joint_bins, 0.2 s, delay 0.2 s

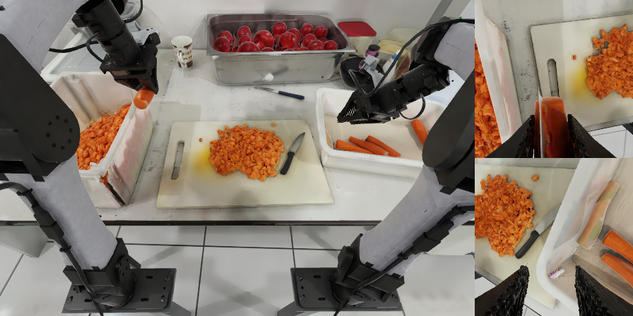R joints -24 101 86 -71 -32 -34, 347 -281 163, 28 46 -84, 25 -88 -40, 44. L joints -2 106 114 -87 9 4, 372 193 230, 17 -16 -97, -13 -98 14, 29. Camera -82 -2 562, 61 -1 -79, -1 -100 1

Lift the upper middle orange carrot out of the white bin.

119 140 139 127 137 103 116 140 129 128 130 122 139 0
